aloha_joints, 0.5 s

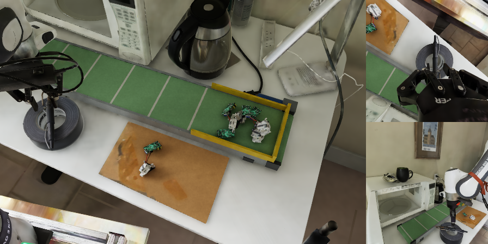R joints 8 -5 0 -159 -3 146 -15, 339 47 116, -14 -5 -99, -43 90 2, 46. Camera -52 -413 818, 51 12 -85, 23 -97 0
[0.141, -0.090, 0.005, -2.782, -0.059, 2.554, -0.270, 0.52]

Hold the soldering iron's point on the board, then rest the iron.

[0.151, -0.073, 0.021, -2.746, -0.089, 2.511, -0.253, 0.52]
